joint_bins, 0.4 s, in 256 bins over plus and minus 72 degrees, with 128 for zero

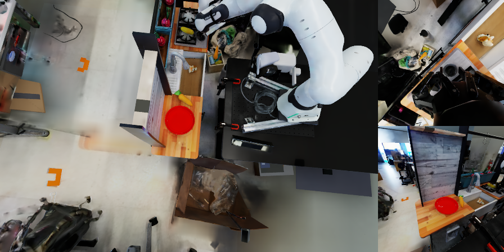R joints -39 67 -5 -78 6 145 -2, 502 -471 35, -1 0 -100, 70 72 -1, 54. Camera 507 392 1144, 1 -21 -98, -99 -13 2

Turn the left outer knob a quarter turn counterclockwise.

128 128 128 128 128 128 128 155
